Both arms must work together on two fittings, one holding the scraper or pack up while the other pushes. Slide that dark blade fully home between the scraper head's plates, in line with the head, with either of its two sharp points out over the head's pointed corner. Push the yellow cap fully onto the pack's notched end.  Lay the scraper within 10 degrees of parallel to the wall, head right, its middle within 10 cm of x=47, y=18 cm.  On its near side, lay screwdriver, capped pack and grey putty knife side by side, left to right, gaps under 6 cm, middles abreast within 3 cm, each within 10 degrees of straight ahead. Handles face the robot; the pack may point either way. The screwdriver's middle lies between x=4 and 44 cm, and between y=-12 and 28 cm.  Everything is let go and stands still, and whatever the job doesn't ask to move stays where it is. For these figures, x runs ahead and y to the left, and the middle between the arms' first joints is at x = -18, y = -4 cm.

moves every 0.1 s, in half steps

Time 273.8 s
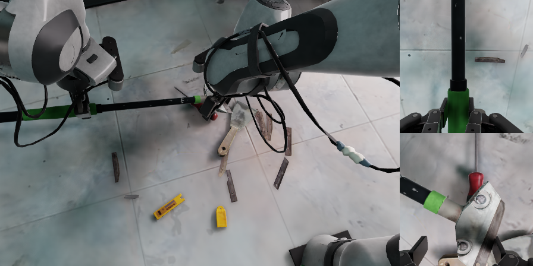C567 R503675339474596487566528570090e569535272 L422644324478597488530495405031e436532221

R481494494
R483494495
R487496496
R490496499 L503500503
R492498500 L505500504
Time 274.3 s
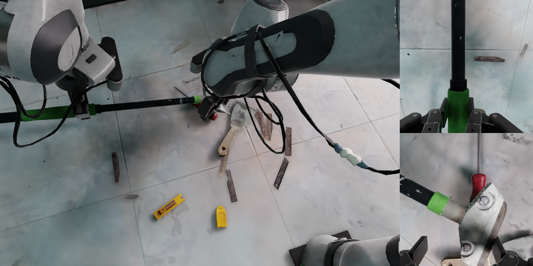C567 R502674338474596487566527570090e568535271 L422644324478597487531494405031e436532221

R492498500 L505500504
R492498498 L505500504
R494498498 L505500504
R494498498 L505500504
R494498498 L505500504
R494498498 L505500504
R494500498 L505500504
R494500498 L505502504
R494500498 L505502504
R496500499 L505502504
R498500499 L505502504
R505504504 L505502504
R513506506 L505502504
R520504510 L503502503
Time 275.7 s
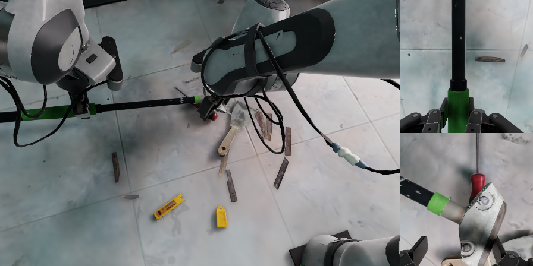C567 R502674338474596487567528569090e568534271 L422644324478597488530495405031e436532221

R527500513 L504502501
R535474515
R542448520 L497502497
R545432516503492499500 L494504498
R546426513506486500500 L491506501
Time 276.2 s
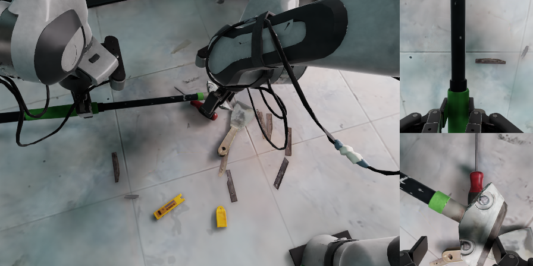C567 R505668339474595485565529570090e568533266 L423644325478597489529495404031e437532222

R539446496509474499493 L488518513499498496490
R534470479511466499493 L483530526500498494490
R527494460513456500488 L477548545500498487490
R517510445511450499494 L477560566503498484490
R512518437511448497489 L477568581505496485490
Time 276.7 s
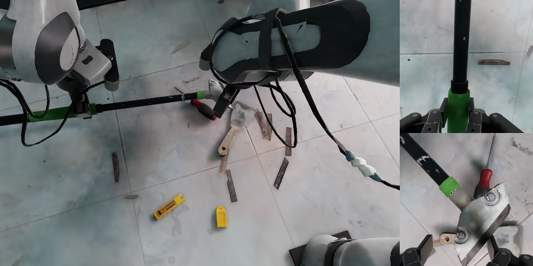C567 R509663335477596487547523585078e567530256 L420651328484598487527492404031e438535227

R506518435513446498493 L480570590505494483490
R504516434515446498489 L485570594505492483490
R502516434515446500494 L490568598507488483490
R500516433515446498489 L492568598507486483467
R500514433515444498494 L492566598508484482466
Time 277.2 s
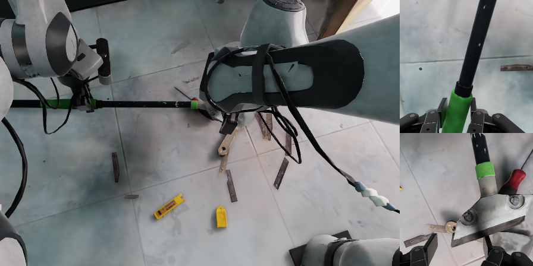C567 R510665324482598487517516597064e565528248 L415664340493599488524490403036e440544242

R500514433515444498489 L491566596506484481464
R497514436516444501494 L491566596506484481464
R495510442516444501489 L493566590506486481464
R502510448519446500494 L486566584503490482490
R518512455520448498489 L473562565502494486467
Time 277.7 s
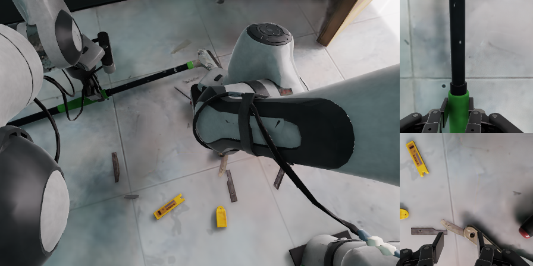C567 R506667310485598488481509598050e564528239 L416677356504600492530491405030e438556255

R527514460520448498494 L463558551500498487470
R529514461515448498492 L465550531499500491470
R527514460512450502500 L471542518498500493470
R525512462505450504500 L477536507500502494490
R524512464500450506500 L482532503e475520513
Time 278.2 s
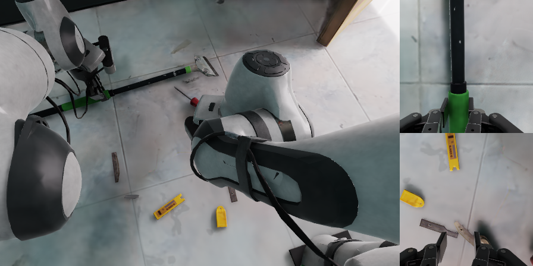C567 R506669299486598488450503586042e565528231 L414687361507599492531490405030e435565262

R526512464494450506500 L481526500
R525512462489450507500 L479522500
R523512459487450508500 L473512498
R520512458485450508500 L471506497
R518514457485450508500 L471506497
